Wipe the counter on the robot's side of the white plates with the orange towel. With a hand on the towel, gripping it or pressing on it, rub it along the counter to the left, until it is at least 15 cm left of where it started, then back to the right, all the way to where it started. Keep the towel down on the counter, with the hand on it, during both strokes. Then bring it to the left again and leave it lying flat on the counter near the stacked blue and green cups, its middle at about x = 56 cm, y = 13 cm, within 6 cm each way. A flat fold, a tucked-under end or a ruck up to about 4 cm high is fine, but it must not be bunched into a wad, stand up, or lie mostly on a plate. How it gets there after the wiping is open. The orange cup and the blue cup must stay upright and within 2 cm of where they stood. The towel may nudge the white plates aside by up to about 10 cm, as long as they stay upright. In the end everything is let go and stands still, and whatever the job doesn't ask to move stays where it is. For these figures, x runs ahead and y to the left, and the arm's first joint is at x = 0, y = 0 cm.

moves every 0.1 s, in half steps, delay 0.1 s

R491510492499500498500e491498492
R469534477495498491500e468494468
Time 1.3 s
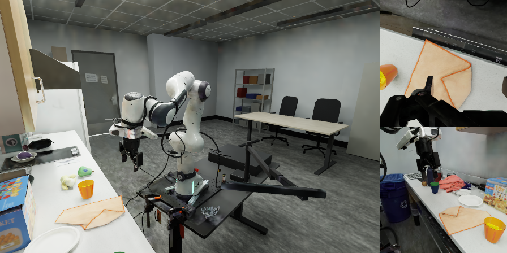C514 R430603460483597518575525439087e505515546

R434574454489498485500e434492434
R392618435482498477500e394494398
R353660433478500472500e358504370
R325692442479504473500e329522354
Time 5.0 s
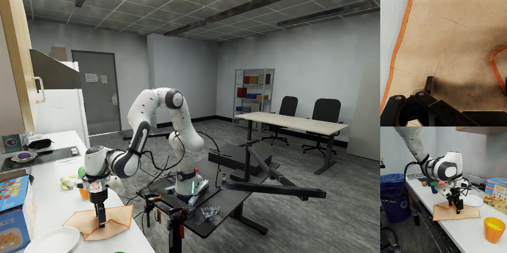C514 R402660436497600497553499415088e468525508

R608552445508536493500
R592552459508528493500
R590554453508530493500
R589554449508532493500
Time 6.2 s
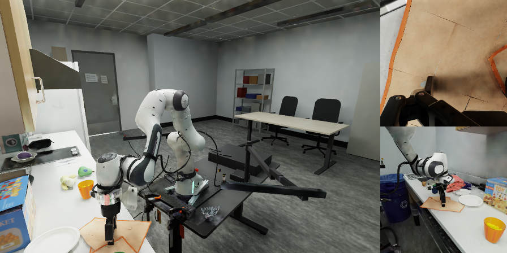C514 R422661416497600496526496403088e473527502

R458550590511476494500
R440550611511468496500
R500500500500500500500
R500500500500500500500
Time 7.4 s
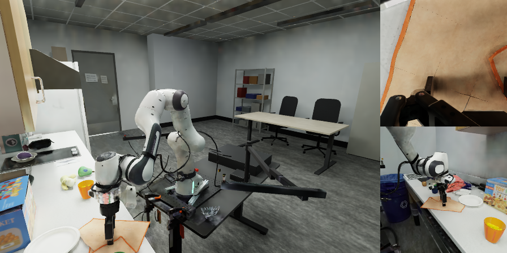C514 R421660416498600495530495405088e473527502

R499504504
R497504505
R497504505
R496504506
R497502505
R497502503
R505516522508504497500
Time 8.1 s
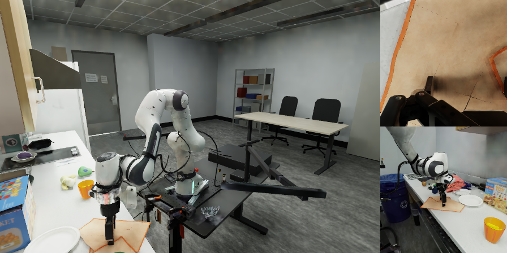C514 R422660416498600495530496405088e473527502

R513528538513510496500
R505540547513504496500
R497552556513498496500
R481550576511486496500
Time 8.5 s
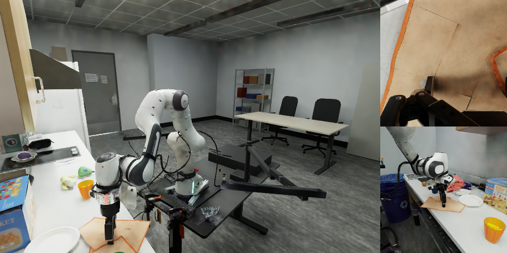C514 R422661416498600496527496404088e473527502

R461550597511476496500
R442548618511466496500
R500500500500500500500
R500500500500500500500
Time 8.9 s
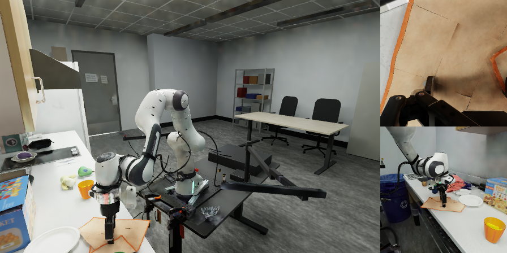C514 R421660418498600496530497405088e473527502

R510500492
R510500492
R510500492
R508500493
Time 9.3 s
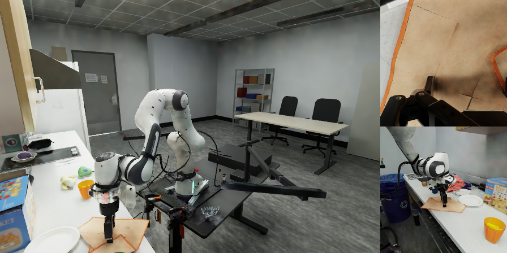C514 R420660418498600496529497404088e473527502

R508500493
R508500493
R506500494
R505500496
R503500497
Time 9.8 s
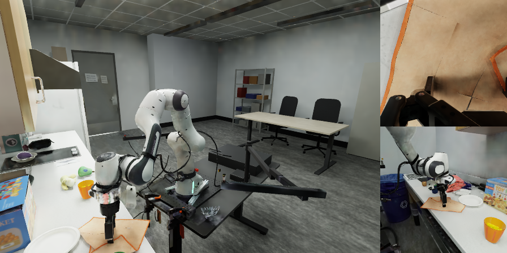C514 R421660418498600496529497404088e473527502

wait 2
R503496501513500500500
R505494503525500500500
R514494510523500499500
R516494511515500499500
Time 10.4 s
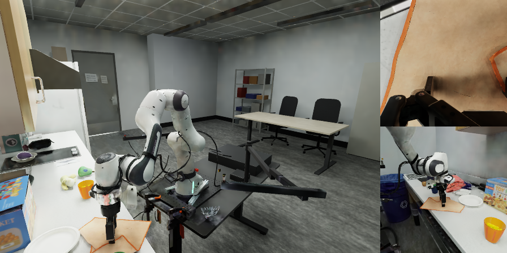C514 R423660418498600501529501404088e473527501

R515498518509500501500
R512498523506498500500
R515498527
R519496532
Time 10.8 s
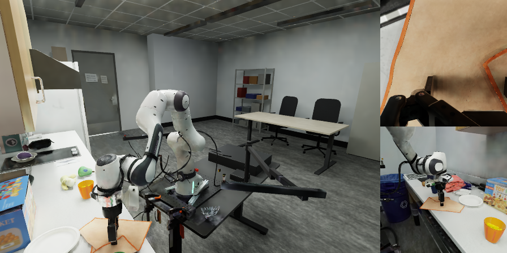C514 R425660417498600504528504404088e474527500

R519496532
R519502532499498498500
R517508532492498496500
R514510529491498497500
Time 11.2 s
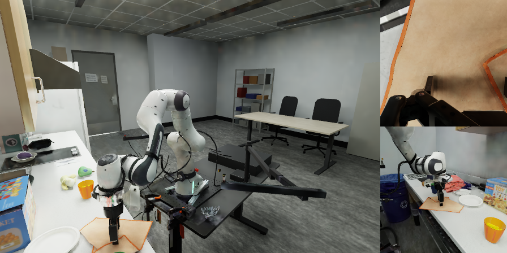C514 R426660417498600503528504404088e474527501

R514508529492498496500
R512506530496498495500
R512506530498498494500
R511506528500496494500
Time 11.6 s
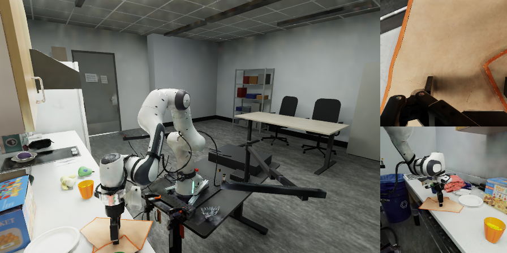C514 R426660418498600500527501404088e475526502

R509506528500496494500
R509506527500496494500
R509506527501496496500
R509506527501496496500
R500516519503498495500
R494528513503502495500
R485538524503496497500
R474548536505492496500
R456546559505482496500
R439546582505472496500
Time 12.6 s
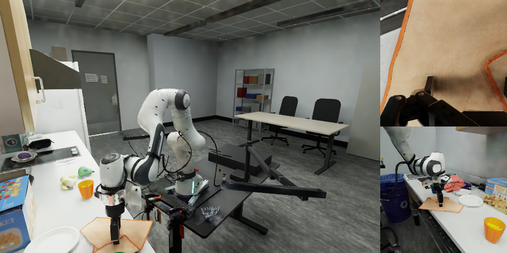C514 R426661418498600500528500404088e475526502

R423546604505466496500
R412548622505464496500
R414548628505464496500
R416550629505464496500
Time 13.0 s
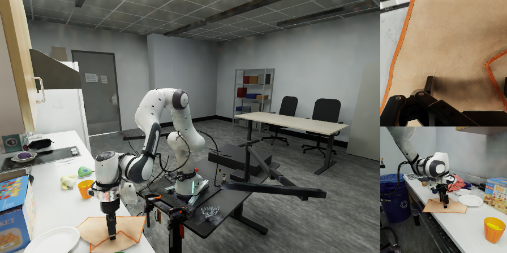C514 R418660424498600499542500409088e473526504

R421550630505464496500
R426550626505464496500
R423550625507464496500
R500500500500500500500
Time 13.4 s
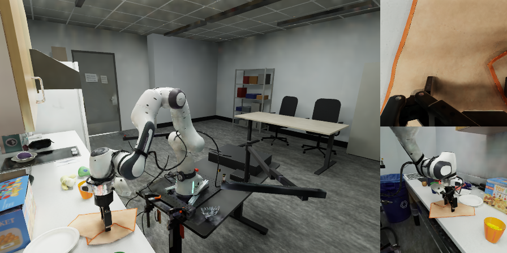C514 R408660432497600499554500416088e470525508

R500500500
R505500496
hold
hold
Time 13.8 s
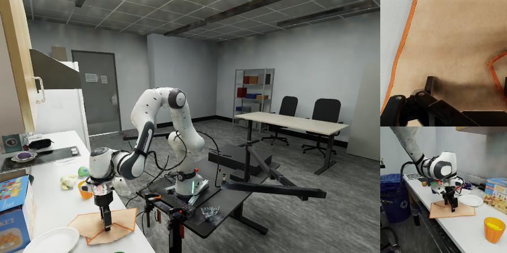C514 R408660433497600499555500416088e470525508

hold
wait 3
R505512522503504497500
R512526542504510494500
R494534559504502494500
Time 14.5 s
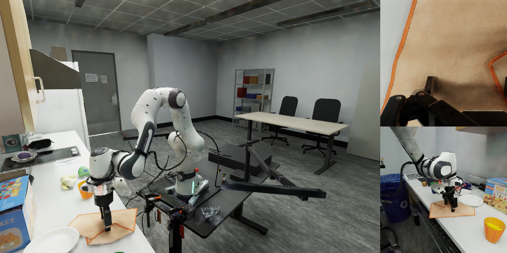C514 R409660433497600499554500416088e470525508

R477540575505492496500
R455538593505480496500
R434534613507472496500
R419534624507466496500
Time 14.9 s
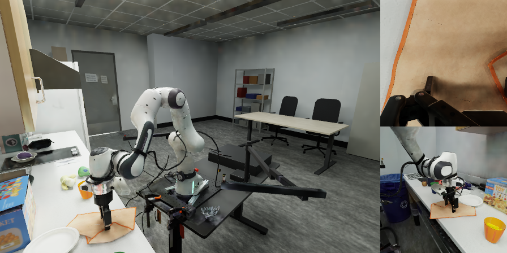C514 R405660436497600498558500419088e469525509

R415532623507466496500
R439530601505474496500
R446530590505476496500
R454528577505480496500
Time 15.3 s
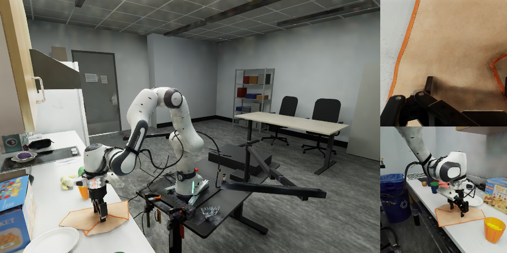C514 R395660445497600499568501426088e467524511

R454526572505480496500
R458524564505484496500
R461524561505488496500
R466524556505492496500
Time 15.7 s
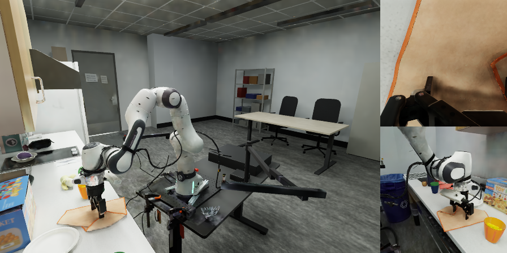C514 R391660451497600499573501431088e465524513

R468522551504494494500
R468522549504496494500
R470522548504496494500
R469522546504496494500
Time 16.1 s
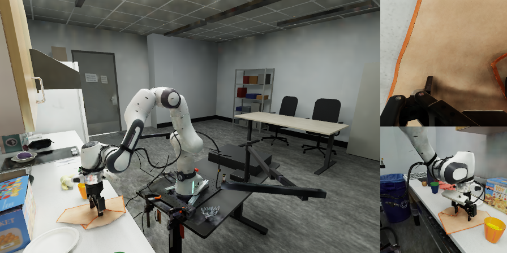C514 R388660454497600499574501433088e465525514

R471522546504498494500
R473522540504498494500
R477522537503498497500
R480522534503496497500
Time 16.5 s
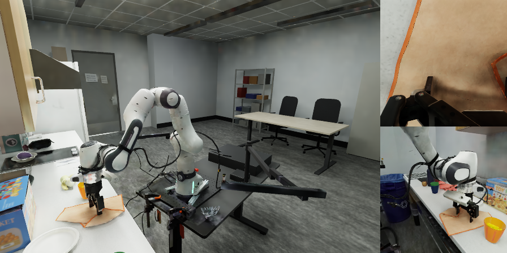C514 R386660456497600499574502432088e464525514

R483522531503496497500
R483522531503496497500
R500500500500500500500
hold
R500498500
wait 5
R513510496501498497500
R527524491500496494500
R550526473500506494500
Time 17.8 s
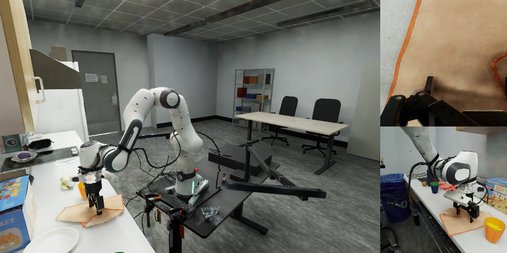C514 R386660456497600499574502432088e464525514

R574530456500518494500
R587530450500522494500
R601528441500528494500
R606528439500530494500
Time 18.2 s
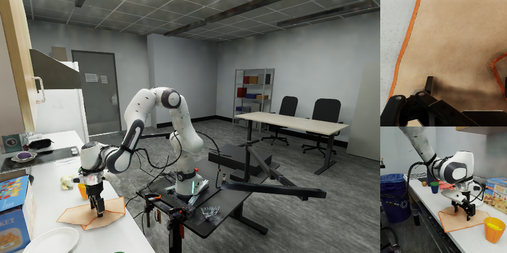C514 R390660451497600499568501427088e465525513

R599524448501528496500
R598520446501530496500
R597520444501532496500
R587520450501528496500
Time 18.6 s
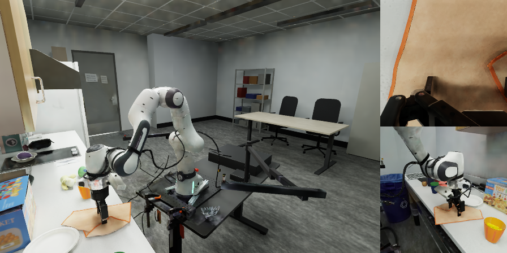C514 R401660441498600499557500418088e469524510

R585518446503528495500
R585514444503530495500
R575516448503528495500
R575516441503530495500
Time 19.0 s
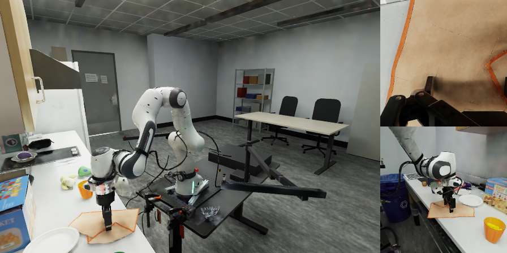C514 R411660433498600499544500410088e471524508

R573516436503532497500
R564516439503530497500
R558518441503524497500
R551518449503518497500
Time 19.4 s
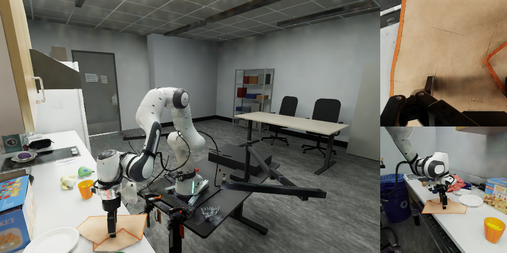C514 R421660424498600498530499405088e474525505

R542518456505514496500
R536518463505510496500
R531518466505508496500
R527518472503506497500
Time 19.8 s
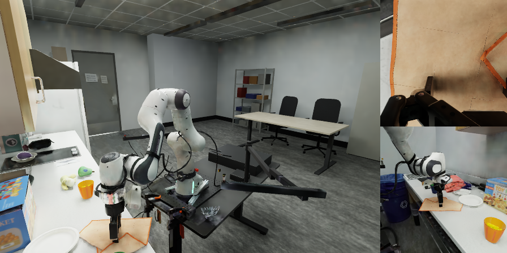C514 R427660418499600499524499403088e475526503

R521518480503504497500
R520518483
R520516483
R523516482
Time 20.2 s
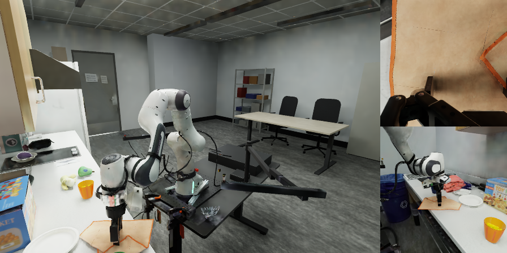C514 R428660415499600499522499402088e475527501

R525516481
R523518482
R519518487
R516518491
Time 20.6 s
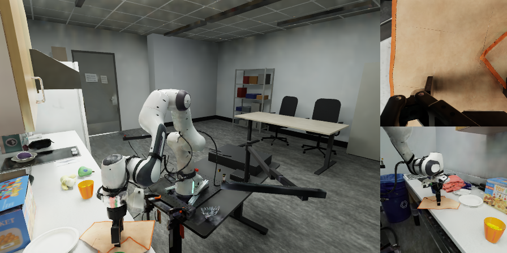C514 R430661413499600498521499402088e475527501

R513518494
R511518496
R500500500500500500500
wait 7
R500460500502500499500
R500420500504500499500
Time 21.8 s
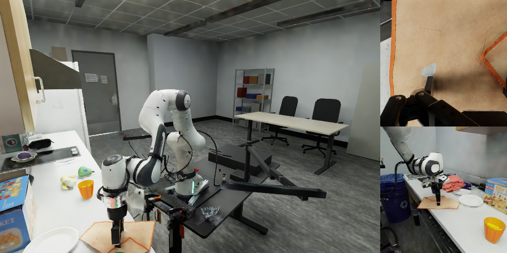C514 R431661413499600498521499402088e476527501

R500376500
R499340503
R500366506
R500408513
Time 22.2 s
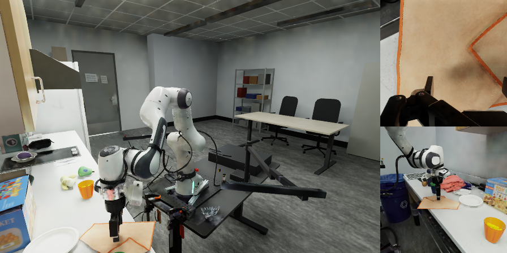C514 R430648411500600499521500402088e477524504

R501452515
R501480515
R500490513
R499488511
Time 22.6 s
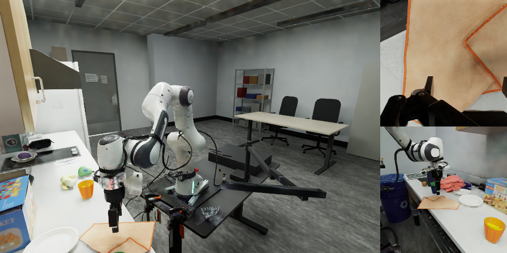C514 R431641412500600499521499402088e479522508

R499488509
R496488508
R496488506
R496490506
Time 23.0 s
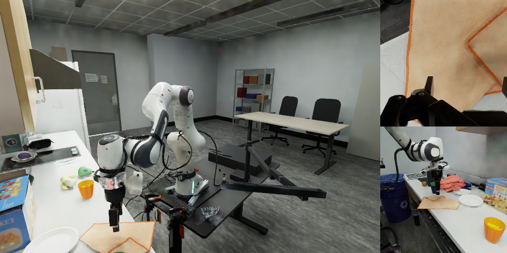C514 R431640413500600500521500402088e480522509

R497494503
hold
hold
R501504502
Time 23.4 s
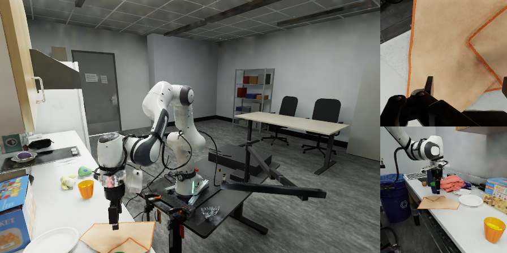C514 R430639413499600500521500402088e480521509

R501504502
hold
hold
hold
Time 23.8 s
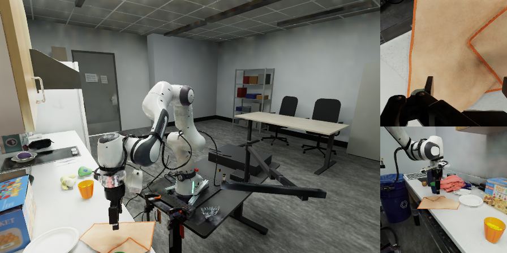C514 R431639413499600500521500402088e480521509

hold
hold
hold
hold
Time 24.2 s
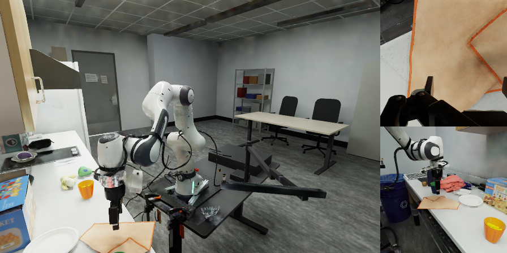C514 R431639413500600500521500402088e480521509

hold
hold
hold
hold
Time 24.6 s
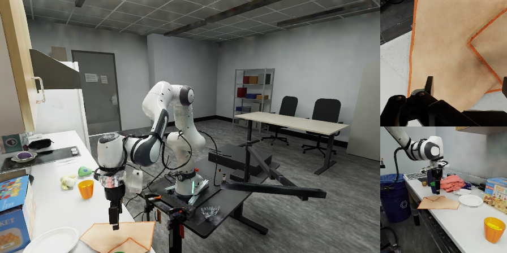C514 R431639413500600500521500402088e480521509

done
